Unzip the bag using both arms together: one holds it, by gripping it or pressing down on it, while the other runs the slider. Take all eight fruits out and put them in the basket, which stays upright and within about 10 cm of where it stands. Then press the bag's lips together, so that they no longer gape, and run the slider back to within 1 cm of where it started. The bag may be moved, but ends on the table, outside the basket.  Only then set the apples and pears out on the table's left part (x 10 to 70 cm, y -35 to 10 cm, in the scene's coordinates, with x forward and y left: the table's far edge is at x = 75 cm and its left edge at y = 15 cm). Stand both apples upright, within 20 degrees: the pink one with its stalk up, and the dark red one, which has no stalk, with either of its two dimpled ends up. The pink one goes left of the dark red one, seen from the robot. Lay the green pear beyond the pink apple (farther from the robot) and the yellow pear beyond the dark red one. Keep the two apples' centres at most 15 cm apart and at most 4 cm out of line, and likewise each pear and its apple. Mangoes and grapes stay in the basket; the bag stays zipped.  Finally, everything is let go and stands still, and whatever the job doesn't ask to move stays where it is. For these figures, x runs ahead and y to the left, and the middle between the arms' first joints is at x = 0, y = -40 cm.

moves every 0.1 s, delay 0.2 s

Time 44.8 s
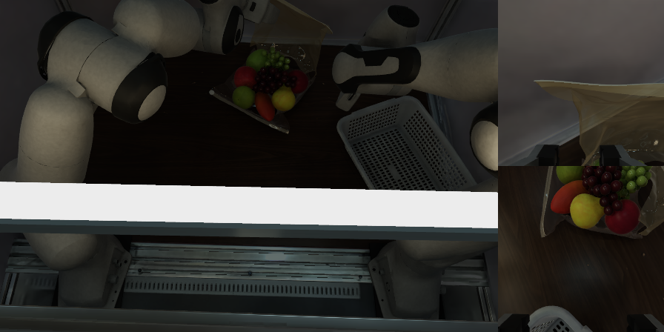C563 R566733424481598509540500592064e601619326 L500720481533575557584504446027e438636363

R475505514502501495500 L428507408485520509500
R456509526503501491500 L429508409485520509500
R441515538505501488500 L431509410486520508500
R431521547506502487500 L439508419488517507500
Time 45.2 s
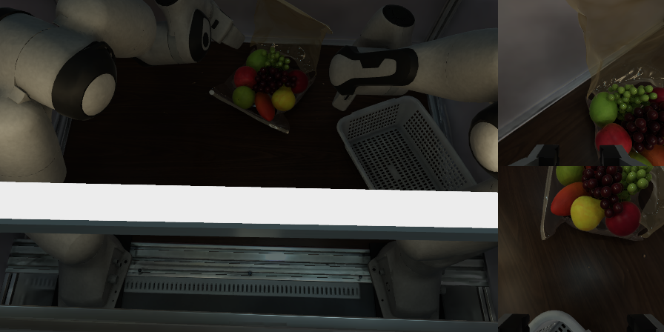C563 R562732425485598510541497591064e599619329 L479724461533586540572505430027e422626354

R426525552506502487500 L447507427489515505500
R429527551505502488500 L460504443492511504500
R434526548504502489500 L470503456494508503500
R449522541503502491500 L481501470496505502500
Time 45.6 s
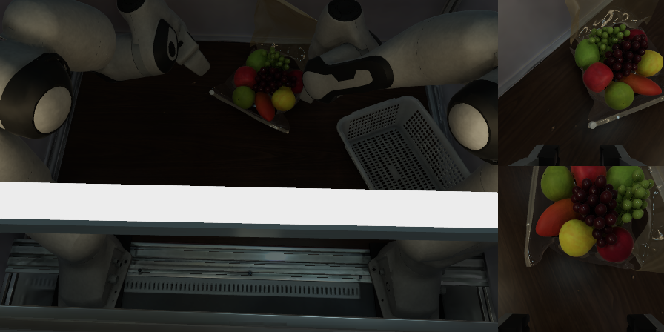C563 R542735435499599516542485590064e593623342 L463727443532591525560502420027e411621342

R461518535502501492500 L489500480497503501500
R478514526501501494500 L493499486497502500500
R488511520501500496500 L494499489497502500500
R495508515 L494500490
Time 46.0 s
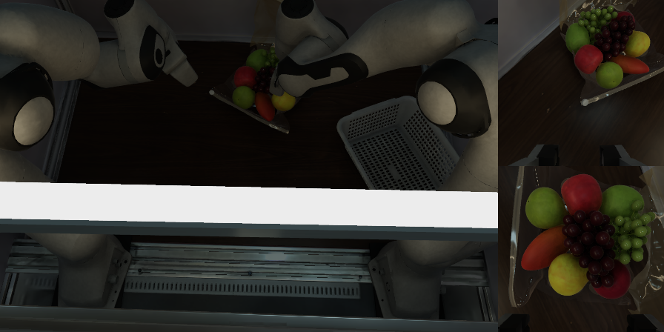C563 R529739443507598518542481589064e588628353 L459728438531592523557501418027e408619337

R498507511 L495499491
R498506509 L495499492
R498506508 L497499494
R497506507 L499499496
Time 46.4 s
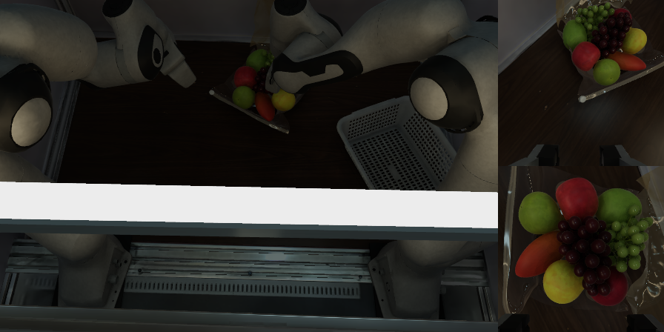C563 R529739445508598518542481588064e586629356 L458728437531593521556500417027e407619336

R497505505 L500500498
R498503503
hold
L502501501
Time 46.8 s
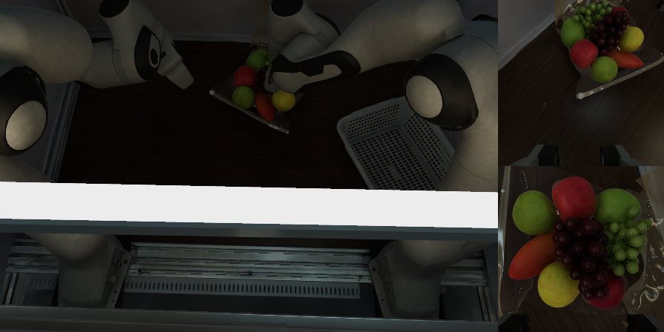C563 R528741447509598518541480589064e585630358 L457727436531593520556499417027e406619335

R501498499 L502501501
R501498499 L502501501
R501499499
R501499499
R501499499
R501499499
R501499499
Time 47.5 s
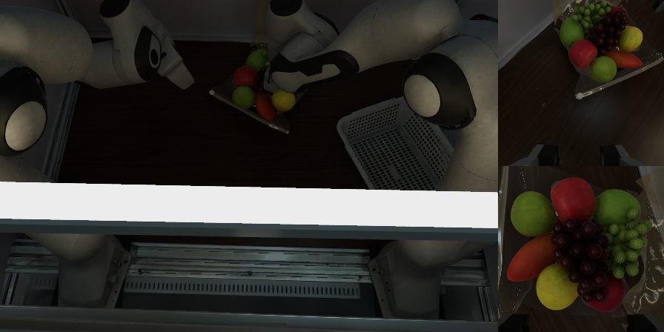C563 R528741447509598518541480589064e585631359 L457727435531593520555499417027e406619335

R501499499
R503510508495499502495
R504521518490498504495
R504534525487497506494
R503545530486497507494
R499544524489498506494 L500499502
R495540516492498505495 L501499502
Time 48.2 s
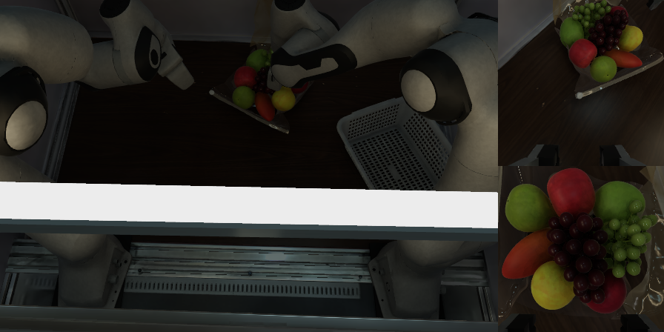C563 R531747451507599511541487590046e585634363 L457728435531593520555499417027e406619335

R491530509495498505494 L500499502
R489522505497499505500
R490517505498499505500
R492515505499499505500
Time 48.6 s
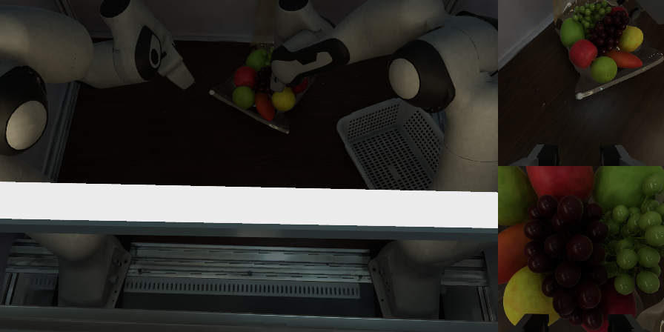C563 R532757454507600505540493591043e584640371 L457727436531593520555499417027e406619335

R493512505499499505500
R493509505500499505500
R494506505500499504500
R494504505500499504500
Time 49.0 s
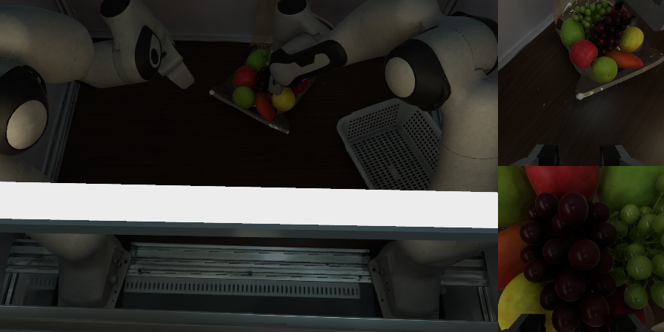C563 R532760454506600505540493591043e583641373 L457727436531593520555499417027e406619335

R495504505500499504500
R495504505500499504500
R496504504499499504500
R497504502499500503500
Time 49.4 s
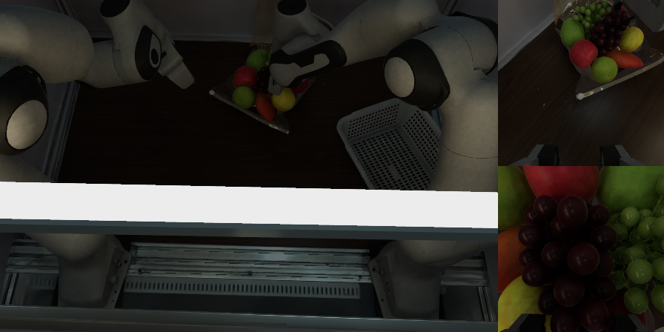C563 R531760455505600505540493591043e583642373 L457727436531593520555499417027e406619335

R497503501
R497503500
R497502500
R498502500
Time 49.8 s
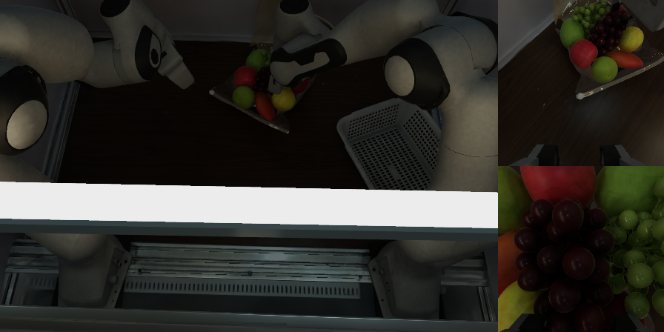C563 R531760456502600505540495591043e584642374 L457727436531593520555499417027e406619335

R499502500
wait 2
R500501500500500500495
R500501500500500500495
R501501500500500500490
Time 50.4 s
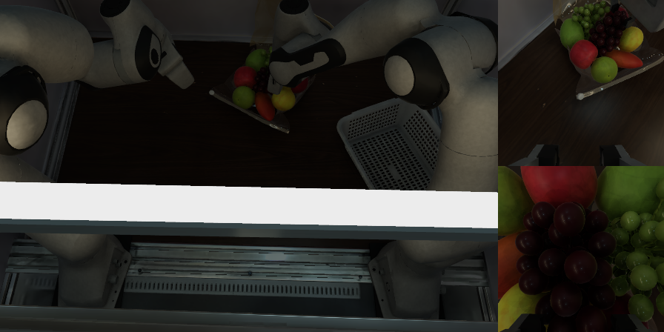C563 R530760456502600505540495592037e584643374 L457727436531593520555499417027e406619335

R502500500500500499490
R501500500500500499490
R501500500500500499505
hold
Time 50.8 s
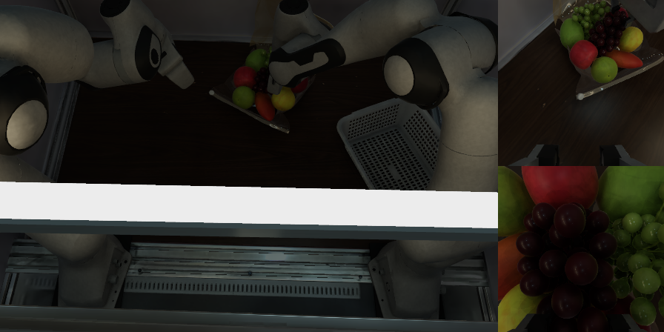C563 R530761456502600505540495592036e584643374 L457727436531593520555499417027e406619335

hold
hold
hold
hold
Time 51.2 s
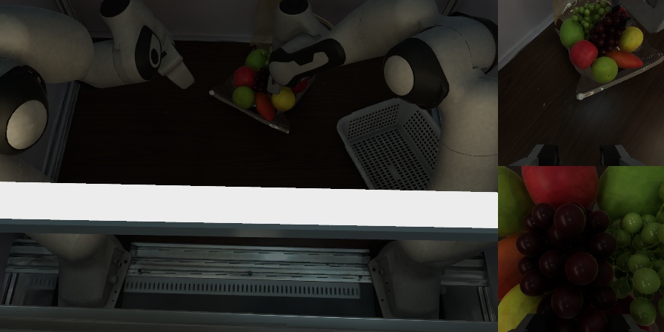C563 R530761456502600505540495592036e583642373 L457727436531593520556499417027e406619335

R502488497504502498500
R503477494508503496500
R501463487511504495500
R499450481513505494500
R497432467514505494500
R496420455514505494500
R519421444510504496500
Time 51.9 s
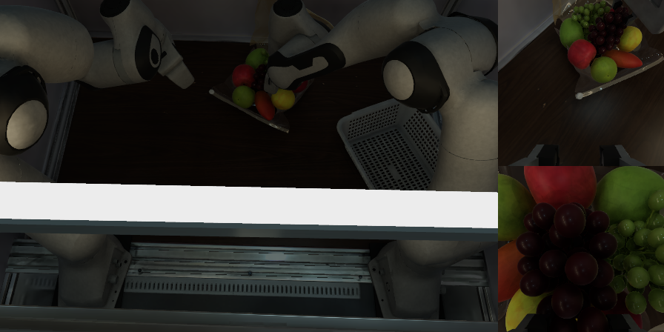C563 R527754454507599513542485589036e583638367 L457727436531593520556499417027e406619335

R543427438507503497500
R566439437505505497500
R578449437503509498500
R581465442504522499500
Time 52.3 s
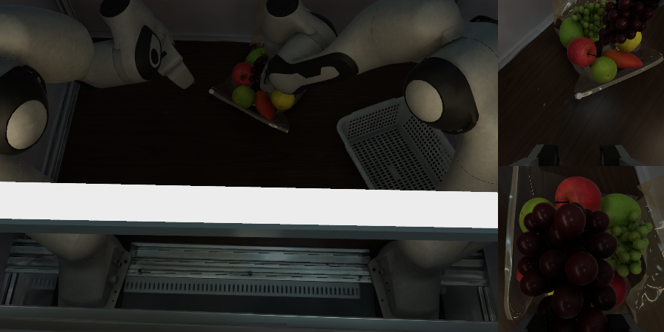C563 R530734442510597521543477587036e587627351 L457727436531593520556499417027e406619335

R581477447505533499500
R580486451507541499500
R578491454508544499500
R578492457509545498500
